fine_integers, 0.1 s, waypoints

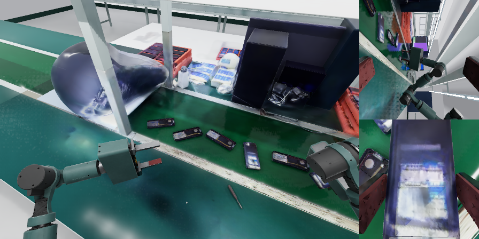R 584 -488 77, 22 -41 -89, -96 -24 -13, 55. L 599 71 189, 31 -95 0, 0 0 100, 78. Base. Camera 302 -2 620, 72 1 -69, 1 -100 0
58450,-48816,7692,22445,-18088,6547,5490,59897,7051,18906,15598,2477,2422,7806,0,0,0

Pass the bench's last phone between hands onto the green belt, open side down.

58502,-52816,3192,19881,-17795,6234,1434,59893,6961,18926,15637,2511,2369,7792,-17,14,0
